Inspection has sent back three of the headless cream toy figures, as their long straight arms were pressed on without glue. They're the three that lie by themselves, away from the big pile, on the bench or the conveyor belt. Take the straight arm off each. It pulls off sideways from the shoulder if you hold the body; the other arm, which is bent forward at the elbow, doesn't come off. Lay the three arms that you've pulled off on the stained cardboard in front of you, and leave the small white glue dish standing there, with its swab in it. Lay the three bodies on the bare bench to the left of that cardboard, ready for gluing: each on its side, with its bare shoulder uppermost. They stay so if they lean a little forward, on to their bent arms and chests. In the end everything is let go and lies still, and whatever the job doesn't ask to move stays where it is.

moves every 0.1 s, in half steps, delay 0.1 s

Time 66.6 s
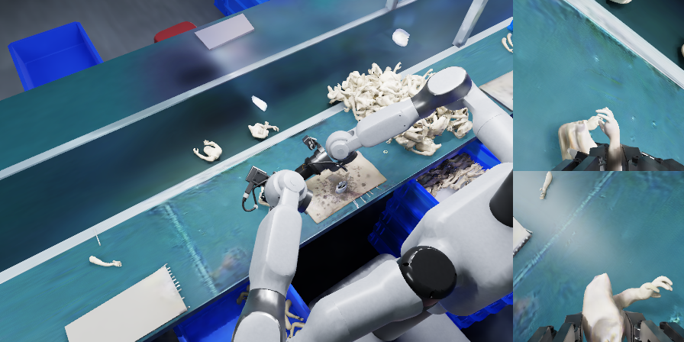C555 R501774410421547460498563578031e635687449 L501747405490582556547454575011e494677275

R500516504 L476530464495504492490
R500518504 L472536454495510490490
R501516503e486496496 L469530462495504492490
R500508504500502500516e488490497 L485514486
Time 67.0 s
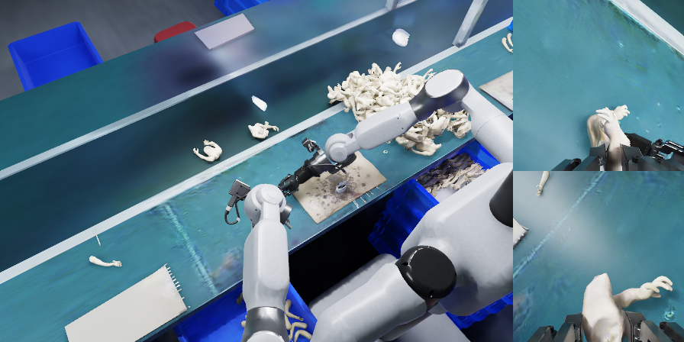C555 R501777410421547460498563578031e634689449 L496752398498584554548453574011e498678268

R500504504500500500516 L500506496
R502504504500500500513 L502506497
R500504504 L502506497
R501504503 L500506496
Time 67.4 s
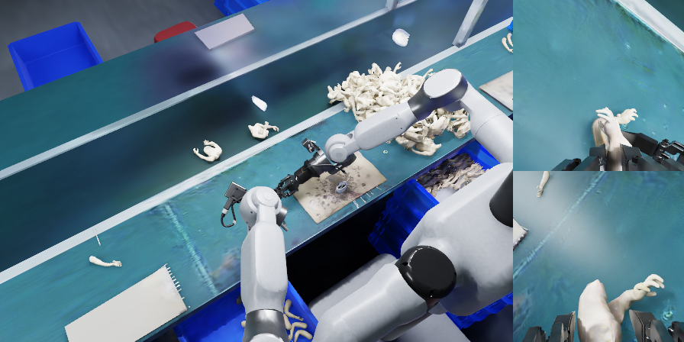C555 R501777411421546460498563578045e633688448 L495753397499584554548453574011e498678267

L499504497
hold
R519486512
R535474520
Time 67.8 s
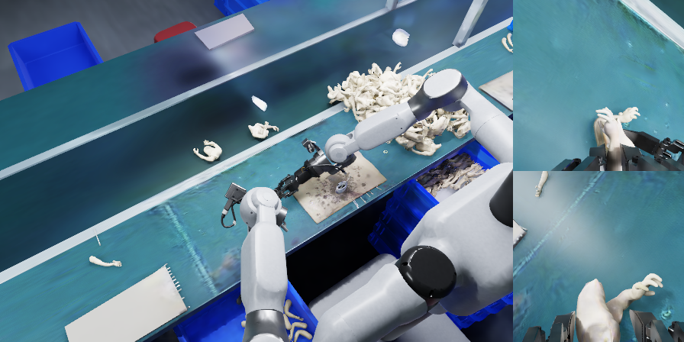C555 R502777411421546460498563578046e634687449 L496753397499584554548453574011e498678267

R530474516
R524478503
R523480500
R522482507
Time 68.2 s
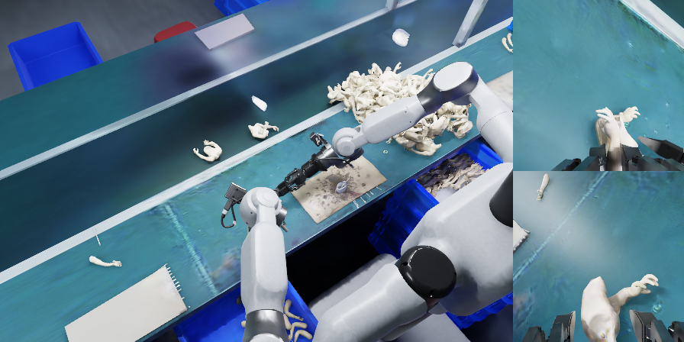C555 R507773415421547461498563578046e639683451 L496753397499584554548453574011e498678267

R518486504e510476504
R515488502e504478500
R511488502
R509490501
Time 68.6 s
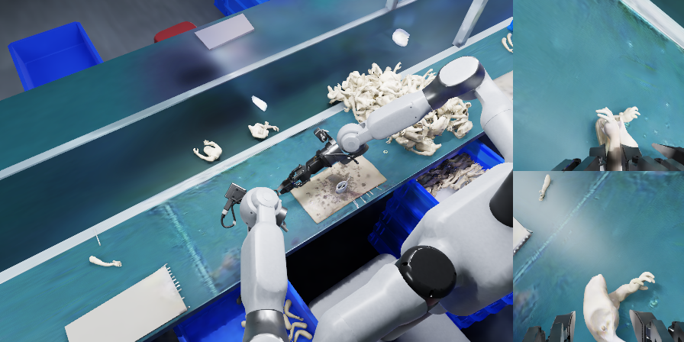C555 R511770416421547461498563578046e642680451 L496753397499584554548453574011e498678267

R508492503
R506492501
R507492500
R509492501
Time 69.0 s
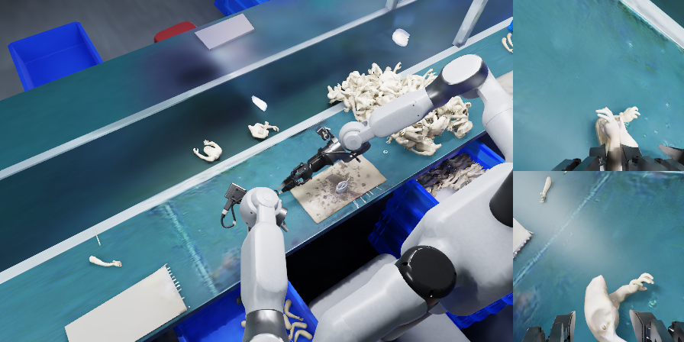C555 R512769417421547461498563578046e643678452 L496753397499584554548453574011e498678267

R507496500
hold
R500498496
hold
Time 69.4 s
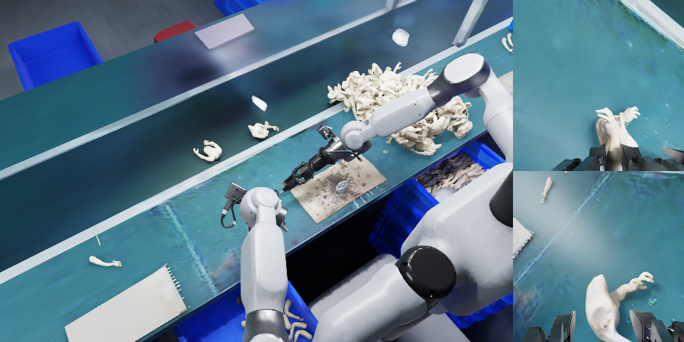C555 R513768417421547461498563578046e646677452 L496753397499584554548453574011e498678267

hold
R518486516e518482502
R567454559504498498500e562444506
R617414599e615406501
R639384601e642394488
R628388566499502502500e634414475
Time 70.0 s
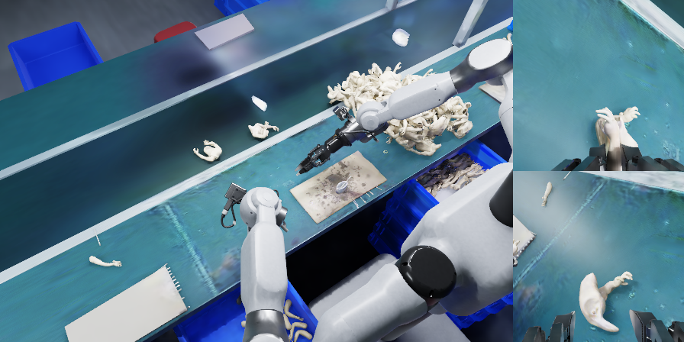C555 R530756431422548460498562579046e659666452 L496753397499584554548453574011e498678267

R584422529496502502500e590448476
R533470504e535482489
R508496495
hold
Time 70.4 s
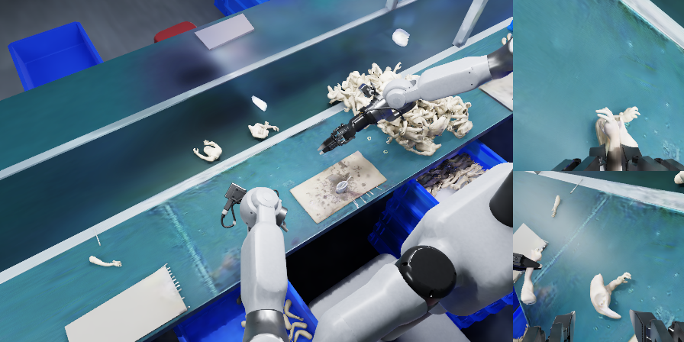C555 R545743437421547461498563578046e676655449 L496753397499584554548453574011e498678267

hold
hold
L522512514499510497490
L542522527498520496490
L555528532496524495490
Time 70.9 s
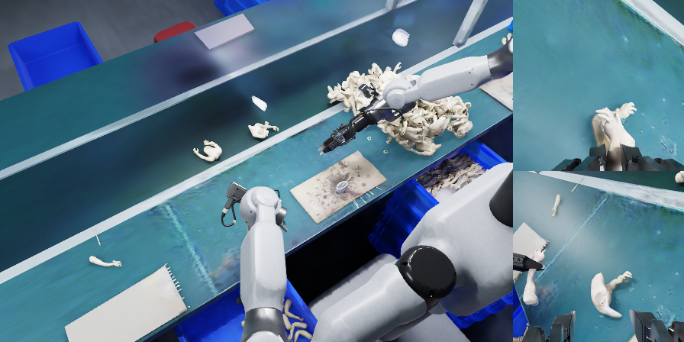C555 R545743437421547461498563578046e676655449 L498755398502584554551453572011e497678269

L559528534494526494490
L549524531496522495490
L548524532496522495490
L553528533496524495490
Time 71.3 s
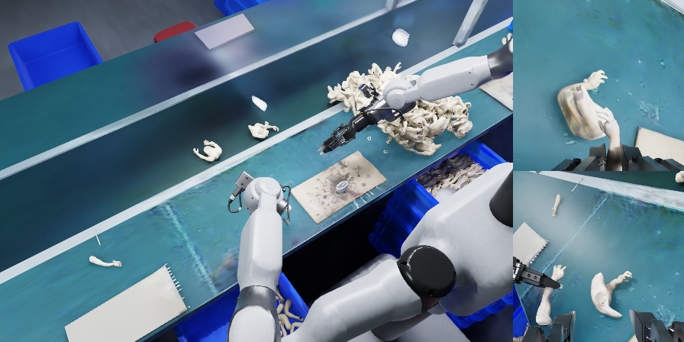C555 R545743437421547461498563578046e676655449 L509760405514586550561453564011e492678279

L549524531496522495490
L549526531496522495490
L553526536497526493490
L550526529496522495490e485488569
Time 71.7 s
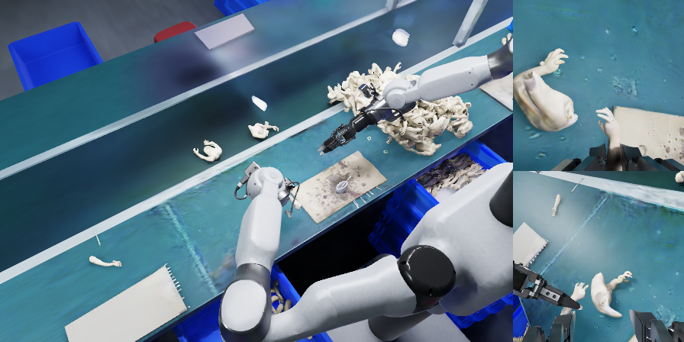C555 R545743437421547461498563578046e676655449 L520765411526586544569452553011e489679291

L545526530496522495490e488482572
L550524534496526495490
L543522534497522498490
L540526530497518498490
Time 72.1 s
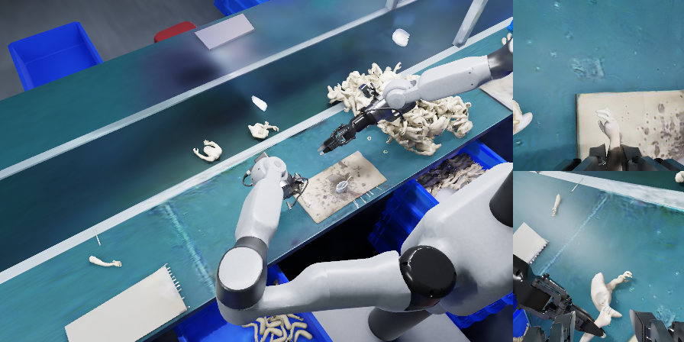C555 R545743437421547461498563578046e676655449 L531770418537586536576450542011e486677306

L544532528496520495490
L527532517498514499490
L499530506
L498524503
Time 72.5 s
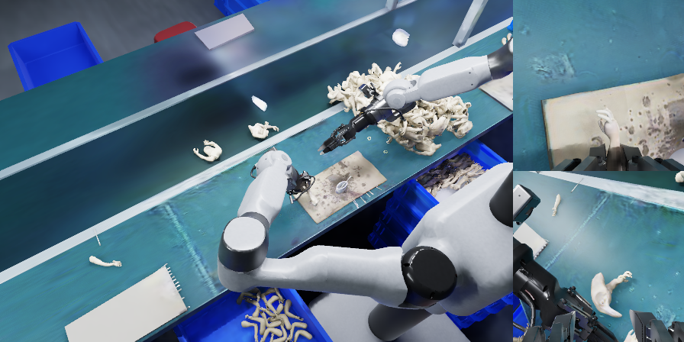C555 R545743437421547461498563578046e676655449 L538776422542586530579449534011e487674319

L503522502e503486521
L502512501500500500516e503482518
L497502501499500502516
L499496506500500500513
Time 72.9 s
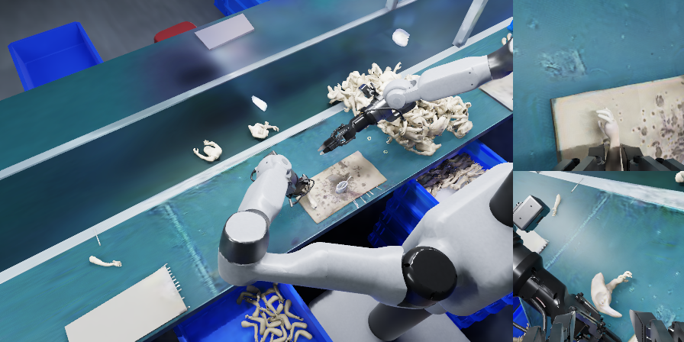C555 R545743437421547461498563578046e676655449 L538780421542586530579449535018e487673322

L501498506
L501498503
L503498502
L501498503
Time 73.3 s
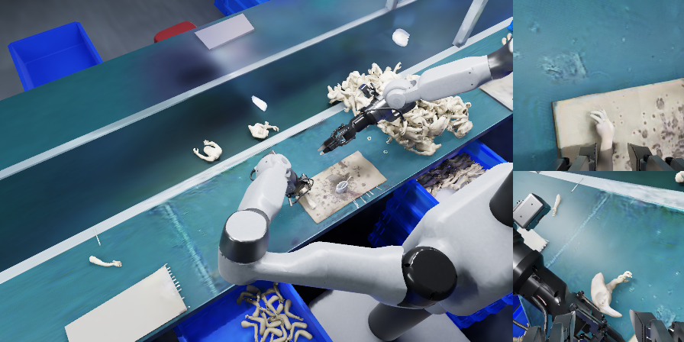C555 R545743437421547461498563578046e676655449 L537780422542586530579449535026e487672322

L490474494
L479452485
L467432482
L464424478
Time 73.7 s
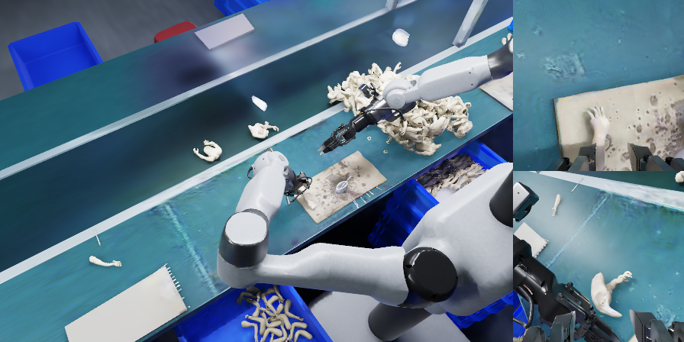C555 R545743437421547461498563578046e676655449 L535774420543585530578448535026e487668319

L472454485
L484488492
L500504493
hold
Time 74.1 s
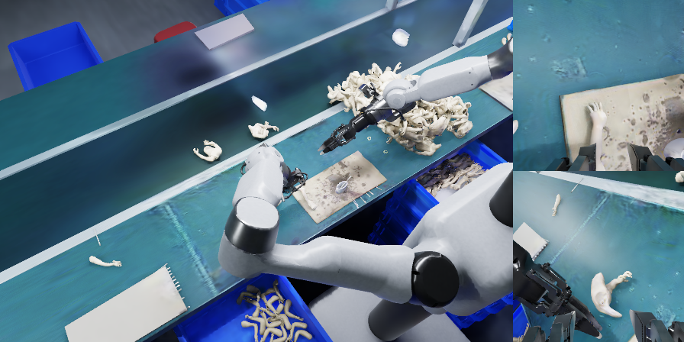C555 R545743437421547461498563578046e676655449 L531766418542586530579449535026e490653319

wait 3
R496508510504500498500e494502501
R487526532513498494500e477506507
R469546565527496491500e453512511
R453560598538496488500e435520514
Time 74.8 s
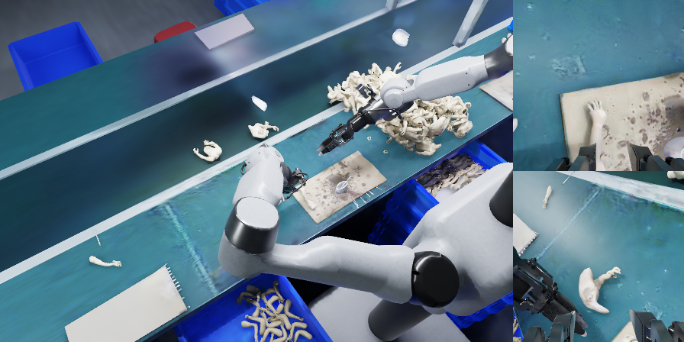C555 R543747441423552463499557582046e673657449 L531766417542586530579449535026e490653319

R442566622543496487500e420530514
R432566639549498486500e411538510
R424560648552500485500e404544506
R420548643548502488500e406550500
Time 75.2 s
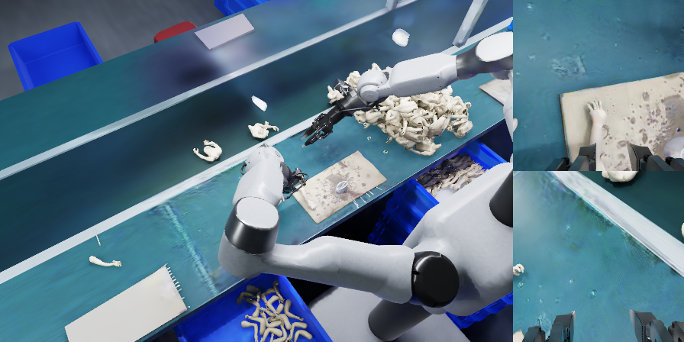C555 R532762465432570480500527596046e656663451 L531766417542586530579449535026e490653319

R424538636544506490500e412552494
R435528622540506492500e421550491
R446518601535506493500e435544487
R461510577525508494500e451534488
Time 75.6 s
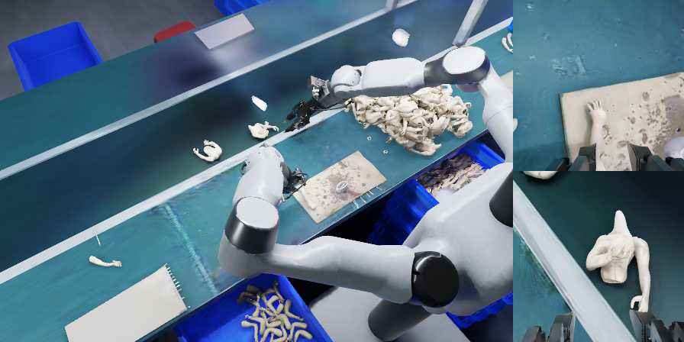C555 R518770490438578505502495600046e639672450 L531766417542586530579449535026e490653319

R475504543513506499500e469522493
R489498521e488508497
R496498510
R496496502
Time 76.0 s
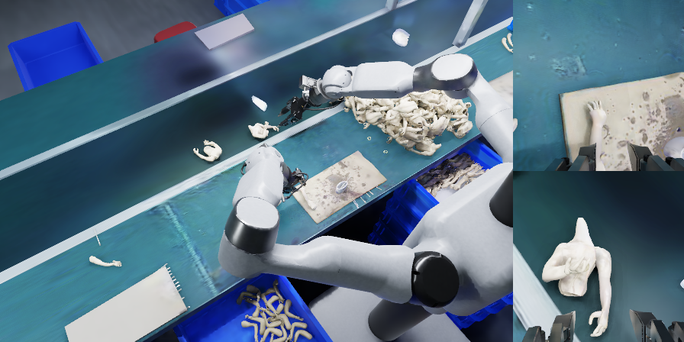C555 R514771498440578514505486599046e634676449 L531766417542586530579449535026e490653319

hold
hold
hold
R487512506503498502479
R476524511505496503479
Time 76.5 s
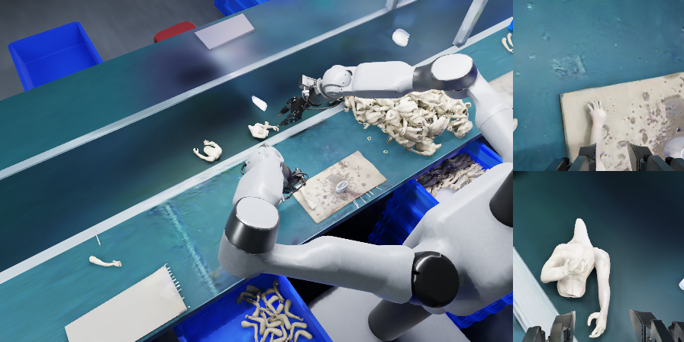C555 R513771499439578514505486599042e633677449 L531766417542586530579449535026e490653319

R476536511505498503486
R477534518506500506500
R479530515
R484528511
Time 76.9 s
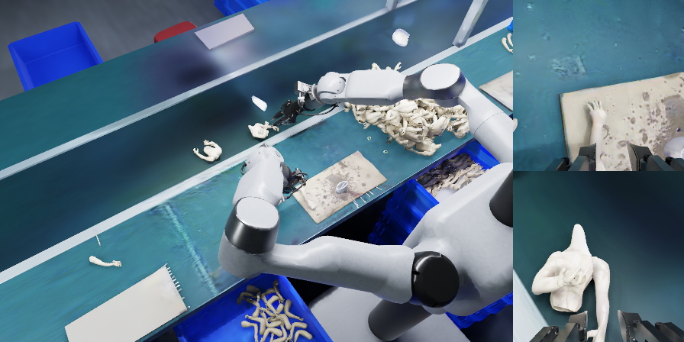C555 R508778500436575516503483598025e627683447 L531766417542586530579449535026e490653319

R484520511
R489514510
R492512509
R493510507
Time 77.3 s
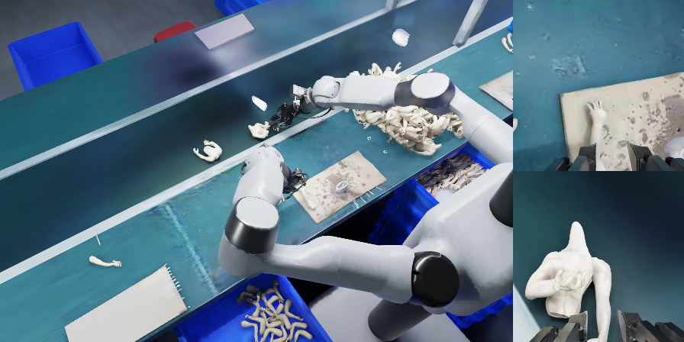C555 R504781501436575516504483598025e622688444 L531766417542586530579449535026e490653319

R494510506
R496510507
R497508505
R495508504
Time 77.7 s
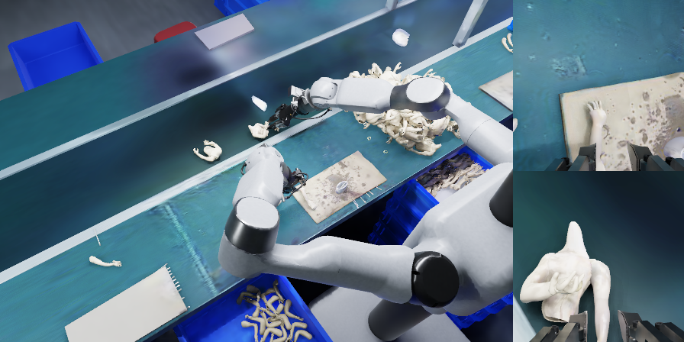C555 R503783502436575516504483598025e619690442 L531766417542586530579449535026e490653319

R495508504
R498506503
R500504504
hold
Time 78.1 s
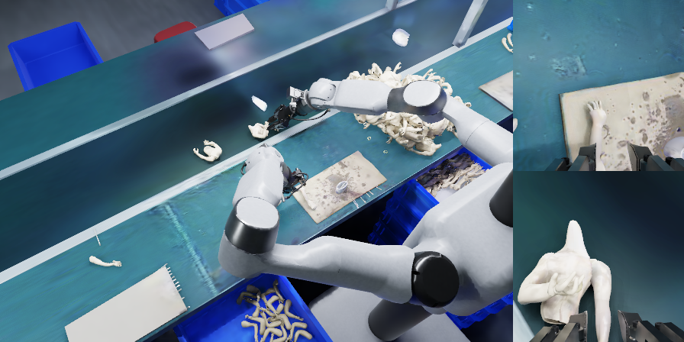C555 R502784502436575516504482598025e618692441 L531766417542586530579449535026e490653319

hold
hold
hold
R502500501500500500475
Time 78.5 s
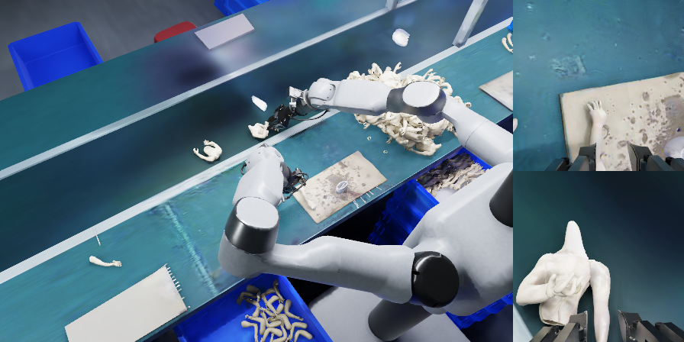C555 R502785502436575516504482598025e617692441 L531766417542586530579449535026e490653319

R502500501500500500475
R502500501500500500486
R502500501500500500489
R500500500500500500489
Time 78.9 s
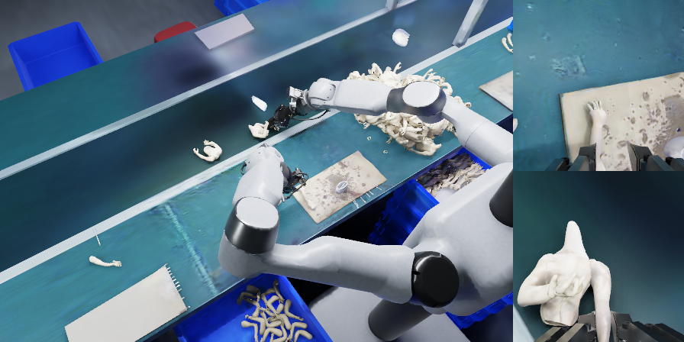C555 R502785502436575516504482598012e618692441 L531766417542586530579449535026e490653319

R500500500500500500489
R500482500
R500466500
R497438501
R495422497
R493446496
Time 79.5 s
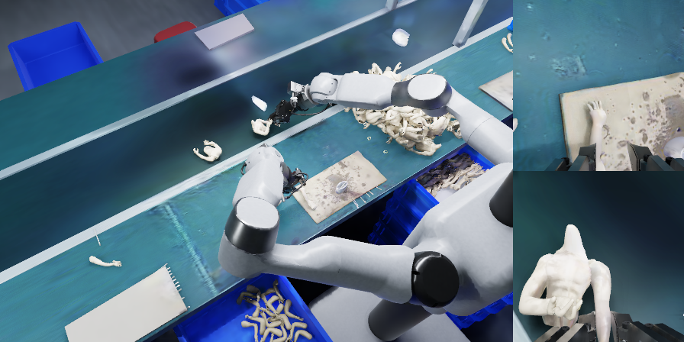C555 R503777503437576516504482598012e620687443 L531766417542586530579449535026e490653319

R494482494
R500504493
hold
hold
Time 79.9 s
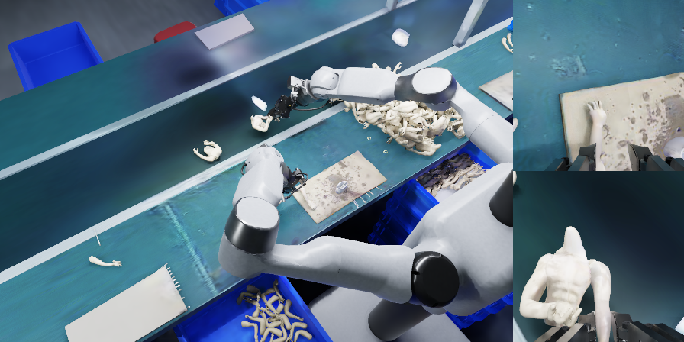C555 R502772502436575516503482598012e622683444 L531766417542586530579449535026e490653319

hold
R508494491507494500490 L498496511506506499534
R519488481516488501490 L499490521510514499534
R526482469525480501490 L493490526512516503523
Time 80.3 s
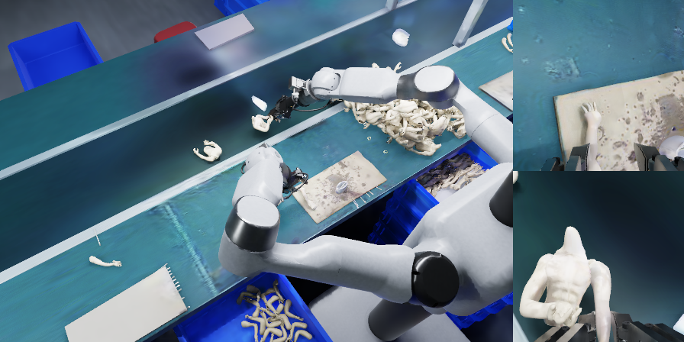C555 R503771502436574518502478598012e624681445 L532765419544584531579447530045e491653320

R529482457528476501490 L491488530515518502506
R531482451528476501490 L493486533516520501500e510486530
R532482452529476502490 L494486536516520501500e513480539
R534482453529476502490 L489486536515520502500
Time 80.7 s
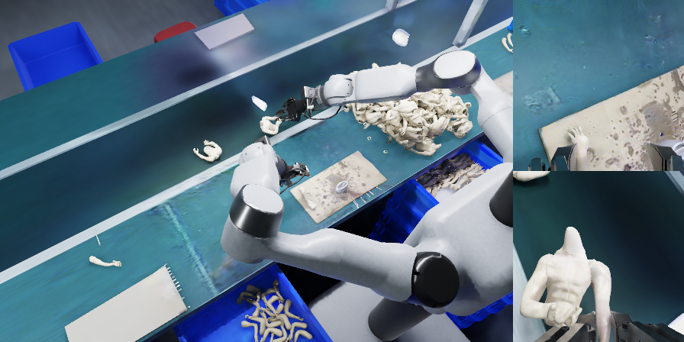C555 R510767497431569524488457589012e636672449 L532762424549581533583445512059e492650325

R534484453528478501490e550472507 L488486535515520502500
R532482456528478501490e546474505 L493486538516520501500
R532482456528478501490 L494484539517520499500e520482548
R534480457529478502490 L494484539517522499500e524476555
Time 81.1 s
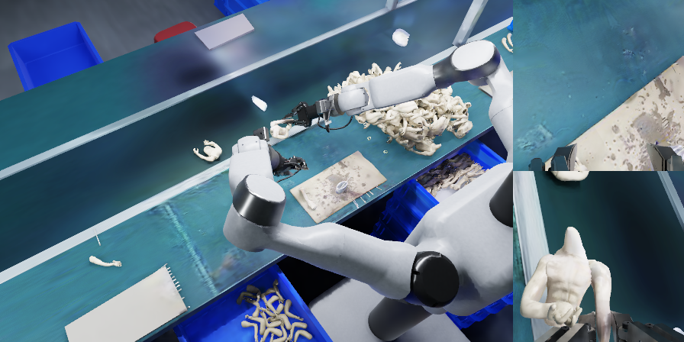C555 R517763489427562527475438575012e645666451 L531759431554576535583445492059e493650331

R534480457529476502490 L486490534516522505500
R535482458528476501490 L487488536517520503500
R534482460528478501490 L495488535516520501500
R536482461529480502490 L494484539517520499500e516504546
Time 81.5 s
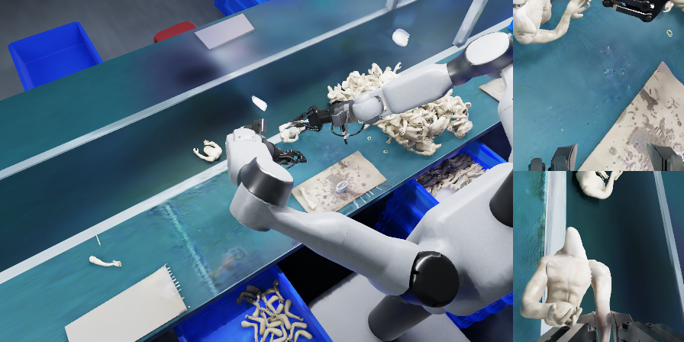C555 R524758482421554528466423554012e652659451 L530756438559573534580448472059e497648339

R534482460529478502490 L494484539517522499500e517504548
R536482461528478501490 L489490536515522502500
R534482465528480501490 L490492534515520502500
R521490478516488501490 L496494526512512500500
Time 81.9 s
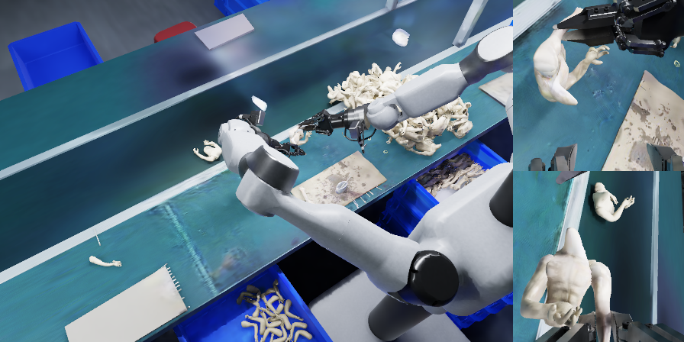C555 R531753475416547527461413529012e658654450 L529752444565569532574452453059e499650347

R519494481512490500490 L496494521509508501500
R518486483516488501490 L498494518507510500500
R521490482516490501490 L502492520507510500500
R514492485513492501490 L498496518507508500500
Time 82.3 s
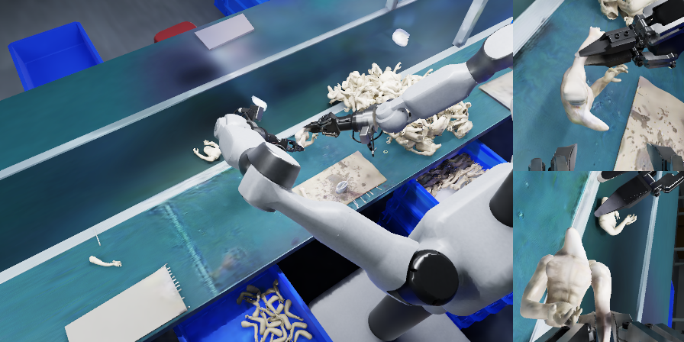C555 R535751471413543525459410515012e660651449 L528751448568567531570455445059e500653351

R508498491506496499490 L500498512504504500500
R506496494504496500490 L501498510504504500500
R509494494507494500490 L503496511504506500500
R511498493507496500490 L501496510504504500500
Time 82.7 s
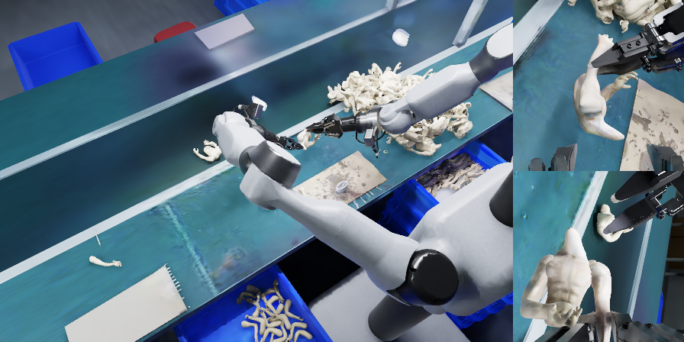C555 R537750469412542523459409508012e661650449 L528750450569566530568457440059e501654353

R506494494506496501490 L501498510504504500500
R507496493504496500490 L502498508503504499500
R508494495507496500490 L501498510503504499500
R506496494507496500490 L501498510504504500500
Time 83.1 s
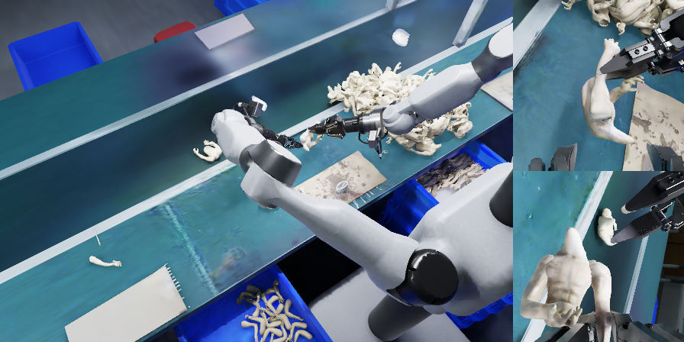C555 R538749467411540523459409503012e662649448 L528749451570565530566458438059e501655354

R502498497 L500500507
L502500504
L503500502
L503500502
L503500502
L503500502
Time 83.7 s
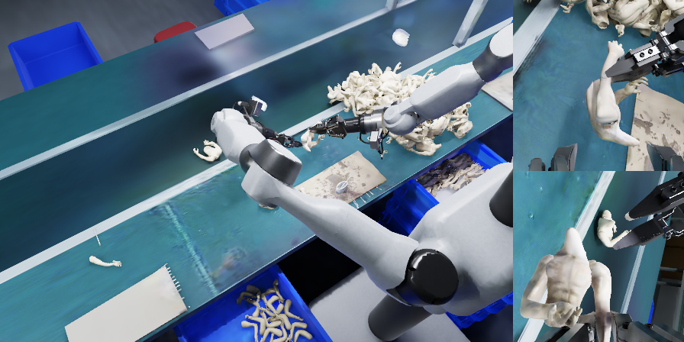C555 R539749467411540523459409501012e662649448 L528749452570565530565459436059e501656355

hold
hold
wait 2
L515506514494492506500
L529514525488484511500
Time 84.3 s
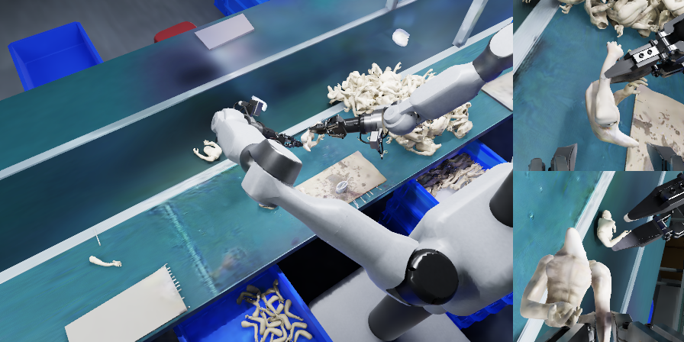C555 R539749467411540523459409501012e662649448 L528750453569566531567459438059e502655355

L542512527485484512500
L541512525484482514500
L538520522492490509500
L540526515
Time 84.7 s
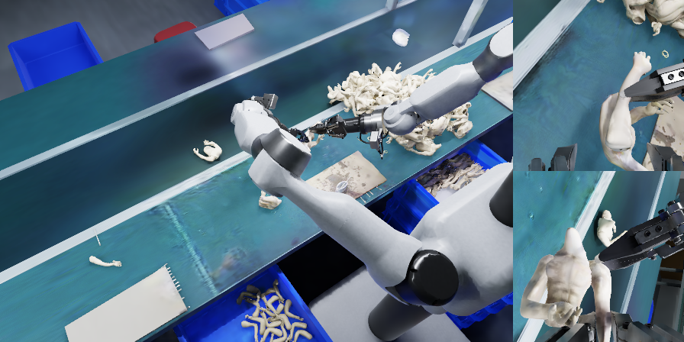C555 R539749467411540523459409501012e662649448 L535753459558575532578461451059e505651358

L527532510
L522528507
L515516507
L508510505
